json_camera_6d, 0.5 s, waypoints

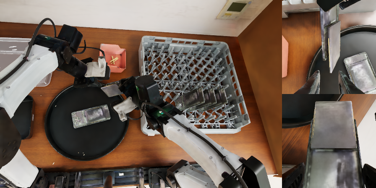R -56 -24 669, -51 -37 77, -45 -65 -61, 73. L -164 -47 654, 45 33 83, -2 93 -36, 25. Camera 760, 15 -39 -91
{"right": {"position": [-0.056, -0.024, 0.669], "rotation": [-0.731, 0.661, -0.170, -0.448, -0.652, -0.612], "gripper": 0.073}, "left": {"position": [-0.164, -0.047, 0.654], "rotation": [0.893, -0.144, -0.427, -0.021, 0.933, -0.359], "gripper": 0.025}}

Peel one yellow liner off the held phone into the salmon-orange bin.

{"right": {"position": [-0.056, -0.026, 0.664], "rotation": [-0.733, 0.661, -0.164, -0.442, -0.645, -0.623], "gripper": 0.054}, "left": {"position": [-0.163, -0.040, 0.669], "rotation": [0.903, -0.153, -0.402, -0.017, 0.921, -0.389], "gripper": 0.025}}
